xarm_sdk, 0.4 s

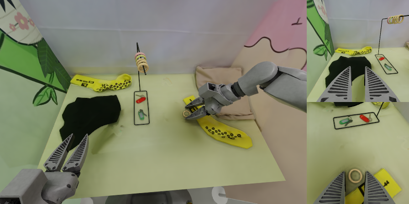R 575 -196 20, 9 46 -88, 98 -19 0, 56. L 419 244 151, 91 -5 -41, -5 -100 0, 37. Base. Head 0 54. Camera 289 33 586, 53 -8 -85, -6 -100 6
right.set_servo_cartesian([575.4, -196.4, 19.8, -180.0, -28.1, 78.9])
right.set_gripper_position(394)
left.set_servo_cartesian([419.4, 243.9, 150.8, 179.9, -65.8, -3.0])
left.set_gripper_position(263)
base.move(0.0, 0.0, 0.0)
head.move(0.0, 53.8)

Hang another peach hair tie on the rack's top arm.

right.set_servo_cartesian([575.4, -194.4, 19.2, -180.0, -28.0, 79.1])
right.set_gripper_position(147)
left.set_servo_cartesian([419.3, 243.9, 151.2, 179.8, -65.8, -2.8])
left.set_gripper_position(267)
base.move(0.0, 0.0, -0.1)
